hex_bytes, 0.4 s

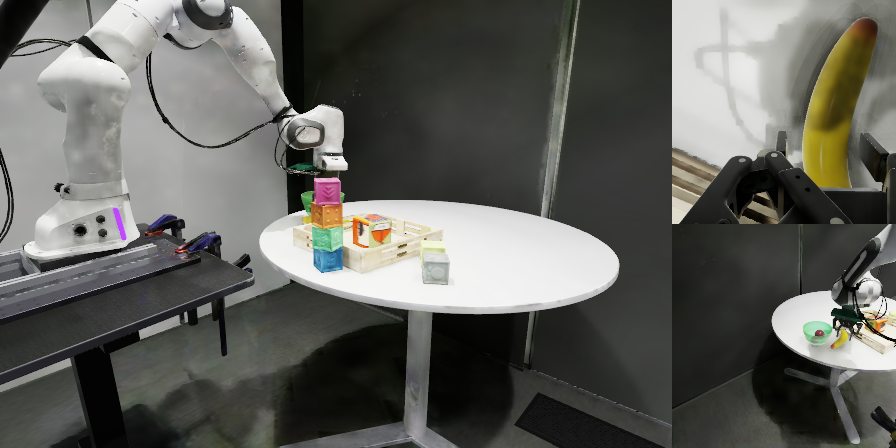R -36 326 1266, -6 100 2, 41 0 91, 64. Camera 355, 0 26 97, 100 0 0

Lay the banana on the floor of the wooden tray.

7FA80183B7F68007FCBBD
